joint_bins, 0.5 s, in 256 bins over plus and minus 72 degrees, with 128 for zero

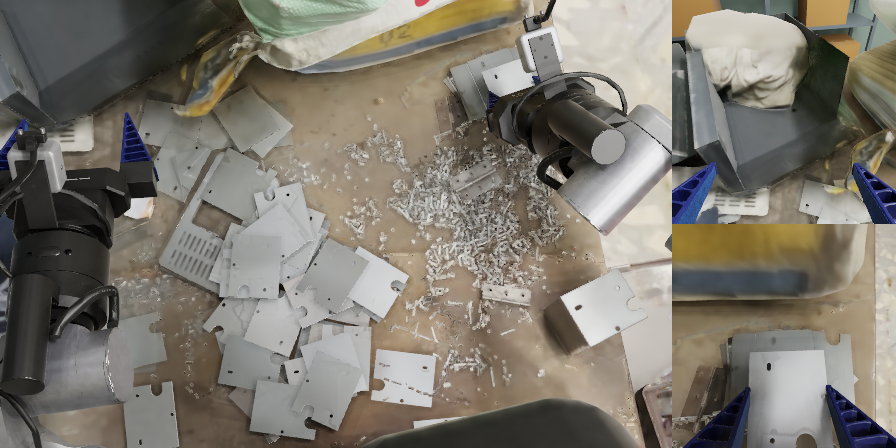R joints -32 -47 35 -84 -30 41 -57, 535 -283 44, 70 8 -71, 12 -99 1, 58. L joints -9 9 5 -114 17 41 98, 536 220 215, 95 -14 -27, -15 -99 -2, 103. Camera 144 36 1097, 25 -6 -97, -23 -97 0

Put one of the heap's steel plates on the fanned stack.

128 128 128 127 128 128 128 115 128 128 128 128 128 128 128 255
